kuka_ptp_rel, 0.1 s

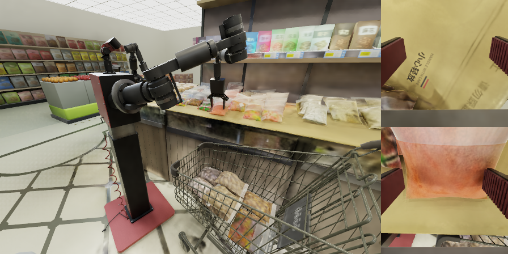R joints 21 30 -3 -84 102 80 30, 549 -294 55, 25 10 -96, 36 -93 0, 83. L joints 12 41 -84 -114 -98 142 -41, 379 449 151, 28 -3 -96, -65 -74 -17, 86. Camera -266 -973 360, 58 71 -40, 78 -63 0

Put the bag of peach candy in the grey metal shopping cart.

R: PTP_REL {A1 -0.22, A2 0.08, A3 -0.05, A4 0.14, A5 -0.02, A6 -0.14, A7 0.00}
R: GRIP(82.3)
